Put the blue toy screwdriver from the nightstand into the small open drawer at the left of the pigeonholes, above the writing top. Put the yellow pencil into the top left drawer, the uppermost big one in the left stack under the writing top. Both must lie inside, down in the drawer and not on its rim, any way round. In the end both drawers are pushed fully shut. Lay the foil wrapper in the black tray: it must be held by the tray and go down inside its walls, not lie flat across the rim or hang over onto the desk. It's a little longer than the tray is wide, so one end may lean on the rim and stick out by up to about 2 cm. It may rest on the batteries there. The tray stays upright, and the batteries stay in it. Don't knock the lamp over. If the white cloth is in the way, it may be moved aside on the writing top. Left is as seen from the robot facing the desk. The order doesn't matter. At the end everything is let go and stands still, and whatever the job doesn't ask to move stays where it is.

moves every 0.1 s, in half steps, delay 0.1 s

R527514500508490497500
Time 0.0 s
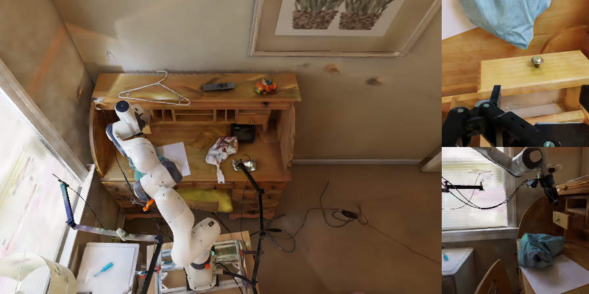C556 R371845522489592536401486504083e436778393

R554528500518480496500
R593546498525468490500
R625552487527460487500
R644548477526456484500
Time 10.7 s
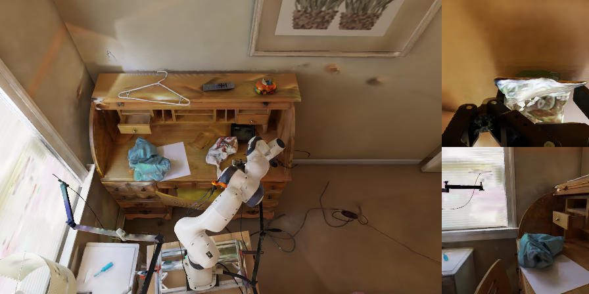C556 R553915492456589509503512401073e529797396

hold
R490452520
R480406535
R459366558504500502490
R442344574
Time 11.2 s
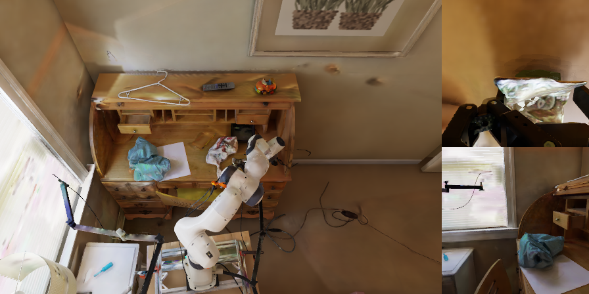C556 R552907495457589510502513401073e526793396

R428342585504502500490
R422352593504504500490
R414368595508508497490
R411378596508510497490
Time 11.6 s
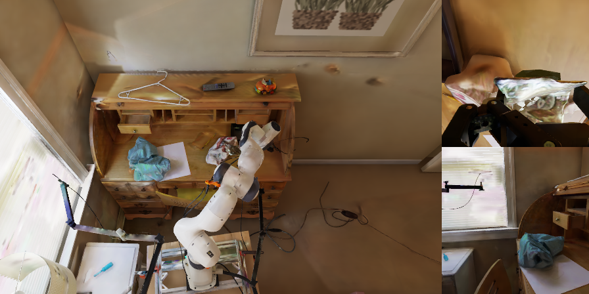C556 R542883508459590514501516401073e519785396

R403394594513518493490
R400406595520526488490
R407438576523532485490
R414468551524534483490
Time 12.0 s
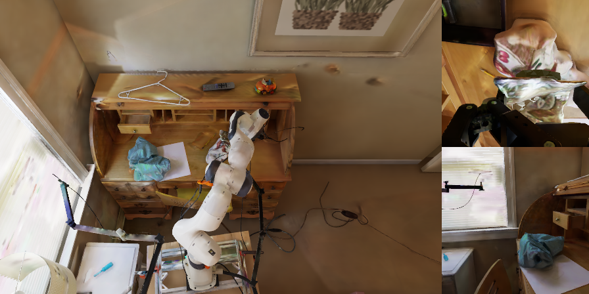C556 R528868524467591526491525404073e511779397

R427498519522536482490
R441516501522538484490
R453530487522538484490
R458534481522540487490
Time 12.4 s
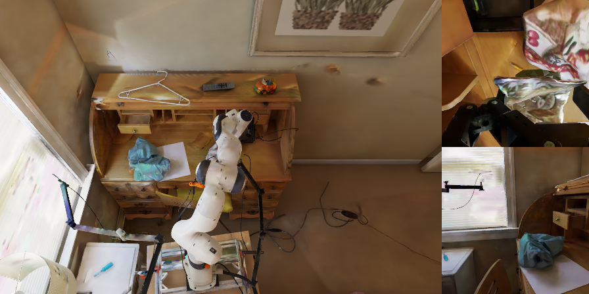C556 R517868529481588543477538411072e502771395

R463540477522540487490
R464544473523542489490
R468550470524546492490
R471556469525550495490
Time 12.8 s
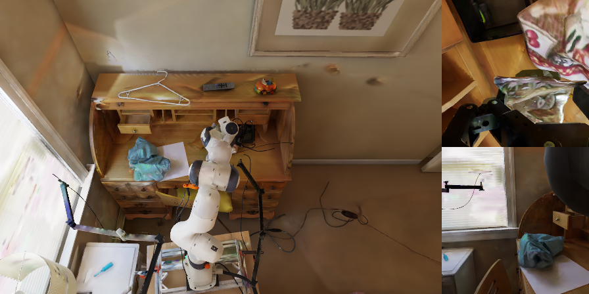C556 R512875527497583556462551423072e494768395

R482562469521556497490
R491566469519562503490
R507558477509564509490
R522550488502562514490
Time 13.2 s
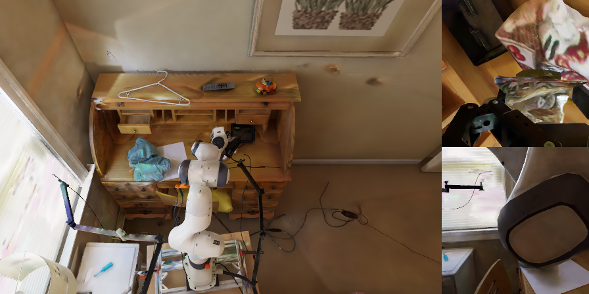C556 R511884520515578561440557443071e482769398

R537530503495556515490
R545518514486550518490
R551506528481546520490
R554500539477544520490
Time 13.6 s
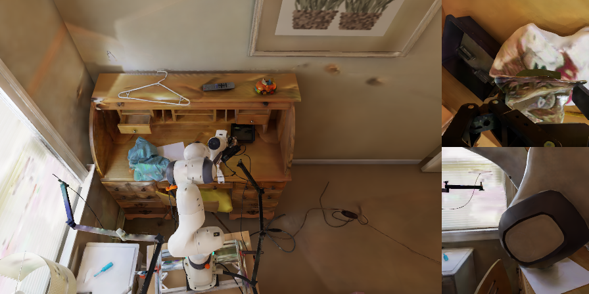C556 R518887516524583551421547461071e470772401

R561498551478546518490
R568500561476546517490
R573506582482546513490
R580514599486546511490
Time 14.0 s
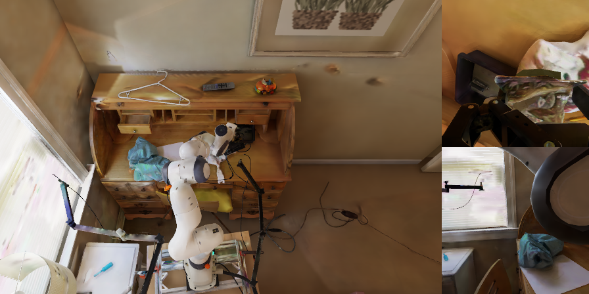C556 R529883519523591535408532479070e466777404

R575528617500542504490
R571544630513536502490
R557560636526526497490
R538572638538518497490
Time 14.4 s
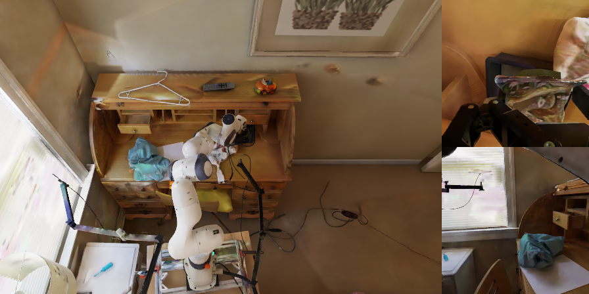C556 R541883532528590534404529502070e470788412

R520574633545510496490
R509574623547504495490
R500558592533500497490
R496540565519496498490
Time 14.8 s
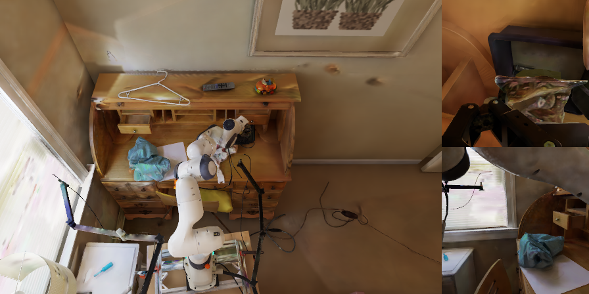C556 R545891546533580550406530514070e473800418

R493522546509496500490
R488510537506494501490
R486510531505494503490
R486516527504494502490
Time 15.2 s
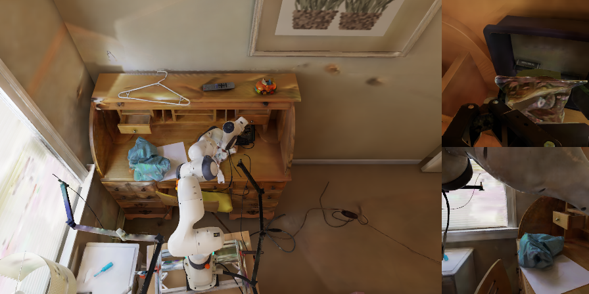C556 R545892548534579552406530516070e475805420

R488516523503494499490
R493512519
R495506515
R497500510
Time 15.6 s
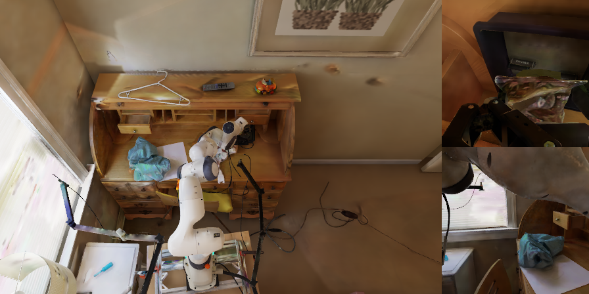C556 R544894551533578553406529515070e476807420

R500496504
R500494500
R502494496
R500496496
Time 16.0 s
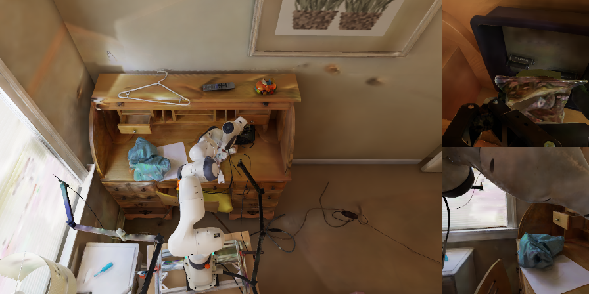C556 R544894552533577554406530514070e476808421

R498498495
R498498495
R498498495
R498498495
R498498495
R498498495
R498498495
R498498495
R498498495
R498498495
R497500496
R495500497
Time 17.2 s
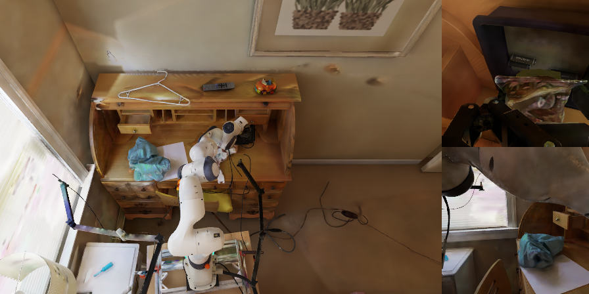C556 R544894552533578554406530514070e476808420

R495502497
R496502498
hold
hold
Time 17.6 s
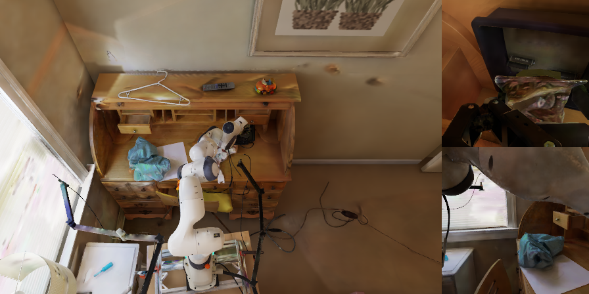C556 R544894551532578554406530514070e476808420

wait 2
R500522509505502507490
R498544517510504512490
R505560521514506521490
R520568523519506525490
